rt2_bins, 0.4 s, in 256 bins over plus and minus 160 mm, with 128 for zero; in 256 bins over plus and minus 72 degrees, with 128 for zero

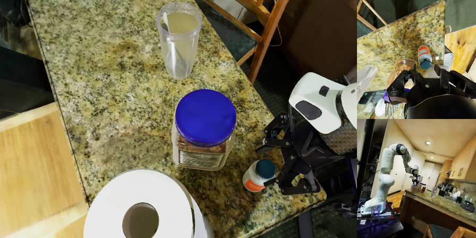R 556 128 111, 37 8 -93, -20 98 1, 61. Camera 710 292 626, 4 -44 -90, -100 -8 0

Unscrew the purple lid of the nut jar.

0 149 116 189 134 146 88 20
